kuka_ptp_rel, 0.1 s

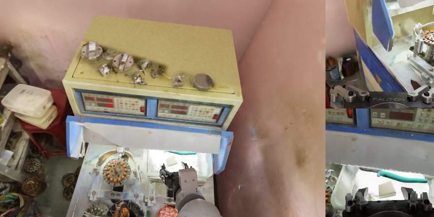R joints -94 -50 79 119 154 -20 38, 520 -62 275, 63 23 -74, 34 -94 0, 66. L joints 137 -50 -112 -121 -58 29 46, 300 460 188, 77 -29 -57, -36 -93 -3, 101. Camera 298 -23 979, 54 6 -84, 22 -97 7

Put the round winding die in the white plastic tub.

R: PTP_REL {A1 0.11, A2 0.19, A3 0.39, A4 0.09, A5 0.12, A6 -0.06, A7 0.25}
R: GRIP(100.7)
